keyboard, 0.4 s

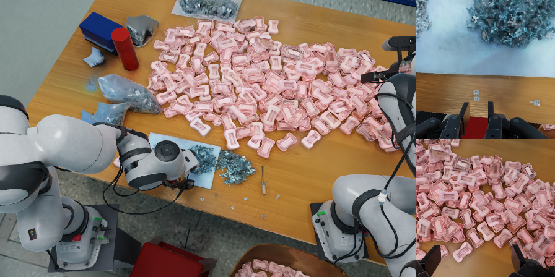R 527 817 589, -2 88 47, 100 0 4, 90. L -116 1165 347, 0 100 0, 98 0 -18, 28. Camera 1225, 0 90 43, 100 0 0

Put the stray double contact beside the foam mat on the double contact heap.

L> a3 f17 q1
